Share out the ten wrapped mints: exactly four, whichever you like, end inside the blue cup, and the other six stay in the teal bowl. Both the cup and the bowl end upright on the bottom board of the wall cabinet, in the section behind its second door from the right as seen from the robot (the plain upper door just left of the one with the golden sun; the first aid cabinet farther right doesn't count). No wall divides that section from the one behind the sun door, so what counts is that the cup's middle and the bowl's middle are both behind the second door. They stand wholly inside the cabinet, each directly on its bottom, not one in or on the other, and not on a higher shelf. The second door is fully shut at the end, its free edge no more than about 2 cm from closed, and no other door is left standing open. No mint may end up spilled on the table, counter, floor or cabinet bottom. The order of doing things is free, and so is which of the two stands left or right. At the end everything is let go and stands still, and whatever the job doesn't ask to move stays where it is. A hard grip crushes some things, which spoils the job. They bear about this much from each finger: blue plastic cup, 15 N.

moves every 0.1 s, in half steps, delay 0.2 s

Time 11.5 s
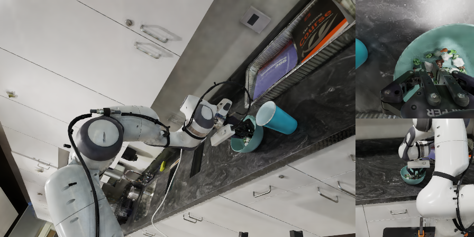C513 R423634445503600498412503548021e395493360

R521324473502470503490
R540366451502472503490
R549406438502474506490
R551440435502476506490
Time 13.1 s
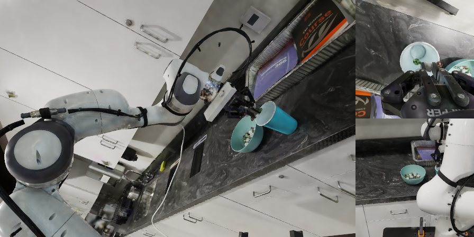C513 R451605420501600497401502516021e398475337

R500492507507494503490
R502494511508494502490
R504494514508496502490
R505496516510496501490
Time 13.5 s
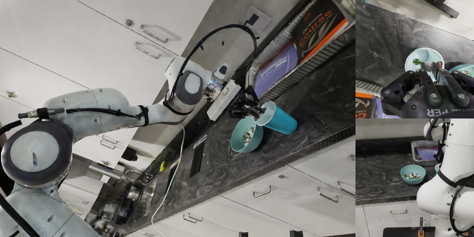C513 R453606416501600496401501513021e399474336

R508498516510496501490
R507498519510496501490
R505496523508498502490
R504492526508498502490
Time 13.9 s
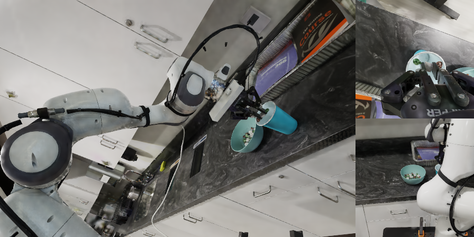C513 R454607415500600496401501511021e399475336

R504490528510498501490
R504488528510498501490
R504486528510500501490
R503488524507500500490
